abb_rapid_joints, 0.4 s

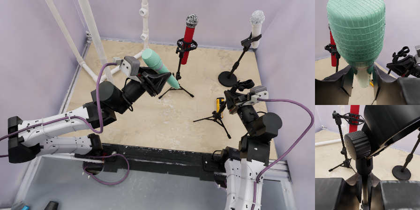R joints -11 17 26 -5 -35 1, 232 -248 276, 91 41 6, 41 -91 3, 9. L joints -63 54 47 25 -20 -10, 209 15 403, 71 -64 29, -70 -66 26, 33. Camera -161 10 869, 46 3 -89, 9 -100 2
T_ROB_R: MoveAbsJ [-11.2,17.0,26.5,-4.5,-35.4,1.2], vmax, fine, tool0;
T_ROB_R: g_MoveTo 8.8;
T_ROB_L: MoveAbsJ [-62.6,54.4,47.1,25.4,-20.0,-9.6], vmax, fine, tool0;
T_ROB_L: g_MoveTo 33.3;

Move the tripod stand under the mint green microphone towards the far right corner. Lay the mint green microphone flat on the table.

T_ROB_R: MoveAbsJ [-43.9,19.5,27.9,-6.3,-44.6,1.8], vmax, fine, tool0;
T_ROB_R: g_MoveTo 0.0;
T_ROB_L: MoveAbsJ [-65.9,56.1,53.9,-1.7,-19.0,14.1], vmax, fine, tool0;
T_ROB_L: g_MoveTo 0.0;
